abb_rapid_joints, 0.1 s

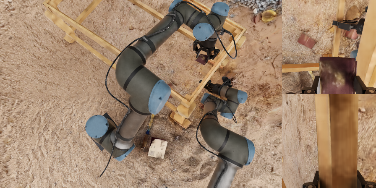R joints -66 -169 -58 -26 139 17, 737 120 122, -10 76 -64, 18 -62 -77, 53. L joints -81 -122 -66 -96 80 -3, 671 197 494, -18 -22 -96, 26 -95 17, 56. Camera 69 14 1554, 19 22 -96, 76 -65 0
T_ROB_R: MoveAbsJ [-66.5,-168.7,-58.5,-26.1,138.8,17.1], vmax, fine, tool0;
T_ROB_R: g_MoveTo 53.3;
T_ROB_L: MoveAbsJ [-80.5,-122.1,-66.0,-96.0,79.8,-3.2], vmax, fine, tool0;
T_ROB_L: g_MoveTo 55.9;

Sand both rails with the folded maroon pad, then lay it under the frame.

T_ROB_R: g_MoveTo 12.5;
T_ROB_L: MoveAbsJ [-79.9,-130.9,-71.7,-86.2,83.2,-2.0], vmax, fine, tool0;
T_ROB_L: g_MoveTo 15.2;
